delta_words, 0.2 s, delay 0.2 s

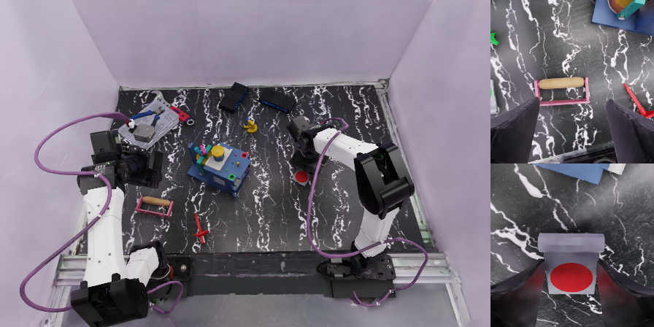R 197 924 500, 21 94 25, 81 -2 -58, 51. L -289 757 405, 16 77 62, 97 0 -26, 66. Camera 962, -1 87 50, 100 1 0

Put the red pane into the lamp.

R left 2 up 10 away 5 tipaway 1 cw 1 close 40 L right 0 tipaway 0 open 1
